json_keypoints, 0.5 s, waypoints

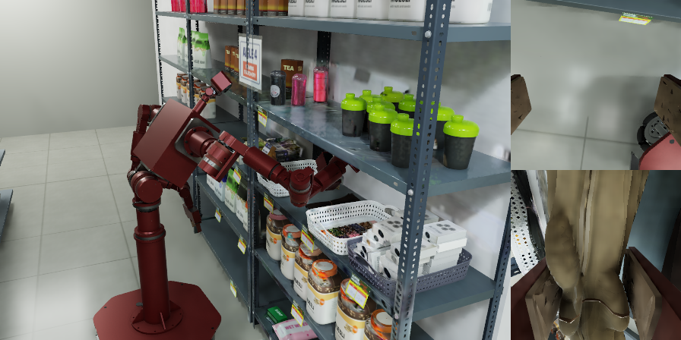R 633 -408 101, 5 68 -73, -15 -72 -68, 32. L 384 404 -416, 23 0 -97, 1 -100 0, 74. Base. Head -30 56. Camera -479 -1850 814, 46 82 -34, 87 -49 0
{"right": {"points": [626.2, -490.2, 187.9, 636.4, -389.6, 118.4, 628.9, -426.6, 83.0]}, "left": {"points": [356.3, 404.3, -299.6, 384.2, 357.5, -416.4, 383.0, 451.5, -416.5]}, "base": [0.0, 0.0, 0.000], "head": [-0.524, 0.977]}

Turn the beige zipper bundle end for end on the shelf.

{"right": {"points": [633.2, -449.6, 168.4, 639.9, -377.2, 72.4, 636.7, -393.8, 61.7]}, "left": {"points": [356.3, 404.1, -299.7, 384.1, 357.3, -416.5, 382.9, 451.3, -416.6]}, "head": [-0.525, 0.980]}
